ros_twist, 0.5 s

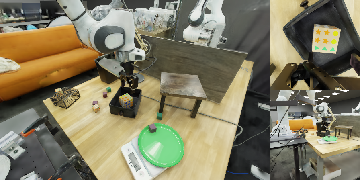R 550 -32 112, 2 2 -100, 14 99 2, 71. Camera 197 -388 476, 61 52 -60, 65 -76 -1

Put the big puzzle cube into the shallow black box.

twist: {linear: {x: -0.016, y: 0.001, z: 0.065}, angular: {x: 0.00, y: 0.00, z: 0.00}}
gripper: {position: 0.088}
